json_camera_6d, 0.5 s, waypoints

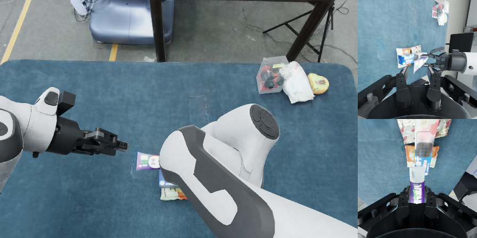R -12 119 693, -48 35 80, 4 92 -38, 31. L -152 71 611, 70 28 65, 71 -28 -64, 45. Camera 867, 1 -39 -92
{"right": {"position": [-0.012, 0.119, 0.693], "rotation": [0.875, 0.153, 0.459, 0.040, 0.923, -0.383], "gripper": 0.031}, "left": {"position": [-0.152, 0.071, 0.611], "rotation": [-0.003, -0.917, 0.399, 0.711, -0.282, -0.644], "gripper": 0.045}}

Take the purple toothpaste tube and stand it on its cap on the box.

{"right": {"position": [0.054, 0.093, 0.684], "rotation": [0.706, 0.269, 0.655, 0.014, 0.920, -0.392], "gripper": 0.000}, "left": {"position": [-0.069, 0.060, 0.606], "rotation": [-0.001, -0.918, 0.396, 0.646, -0.303, -0.701], "gripper": 0.045}}
